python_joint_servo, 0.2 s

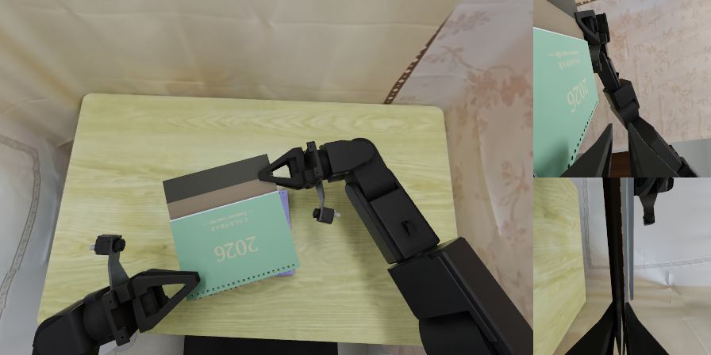R joints -56 18 62 -46 33 -12 -78, 538 -18 209, -20 98 2, 0 -2 100, 9. L joints 8 -15 -1 121 105 30 -60, 369 89 270, 36 -93 1, -14 -5 99, 15. Camera 431 -21 671, 22 0 -98, 0 -100 0
right.servo_j([-0.982, 0.307, 1.079, -0.811, 0.581, -0.202, -1.359])
right.gripper.move(0.009)
left.servo_j([0.141, -0.269, -0.009, 2.120, 1.831, 0.530, -1.052])
left.gripper.move(0.015)

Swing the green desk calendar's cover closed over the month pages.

right.gripper.move(0.000)
left.servo_j([0.138, -0.277, -0.017, 1.974, 1.815, 0.415, -1.085])
